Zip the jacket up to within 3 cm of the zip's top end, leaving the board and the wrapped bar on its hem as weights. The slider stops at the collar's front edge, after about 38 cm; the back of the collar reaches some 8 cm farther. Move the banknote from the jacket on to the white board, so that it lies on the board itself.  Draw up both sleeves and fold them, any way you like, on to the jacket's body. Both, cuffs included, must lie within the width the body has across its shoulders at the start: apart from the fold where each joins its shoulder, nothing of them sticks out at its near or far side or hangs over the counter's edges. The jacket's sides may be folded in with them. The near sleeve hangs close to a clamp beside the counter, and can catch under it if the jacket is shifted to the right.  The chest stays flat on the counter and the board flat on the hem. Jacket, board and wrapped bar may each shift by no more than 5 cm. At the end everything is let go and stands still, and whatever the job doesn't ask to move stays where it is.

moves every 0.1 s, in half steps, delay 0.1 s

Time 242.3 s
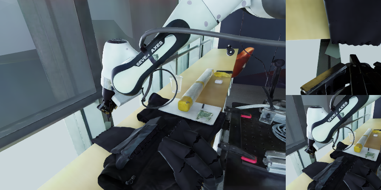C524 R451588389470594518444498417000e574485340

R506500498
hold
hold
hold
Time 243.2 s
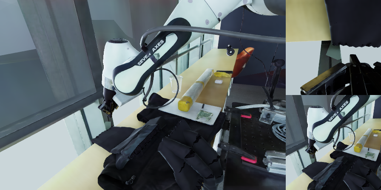C524 R452588388471594517444498417001e575484340

R508538490498500494526
R509546492498500494517
R509550492498500494529
R509552492497498492522
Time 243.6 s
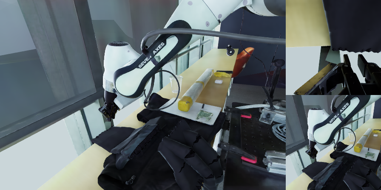C524 R454591387473595516444498417026e575484340

R506552494498498494522
R501550494498498494513
R497546499499500496509
R492542503
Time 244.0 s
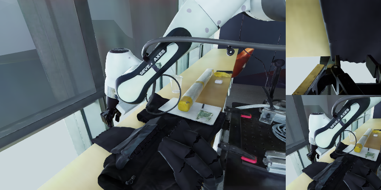C524 R457598385476596515445499417053e574487340

R487538506
R483538507
R481536508
R479536509
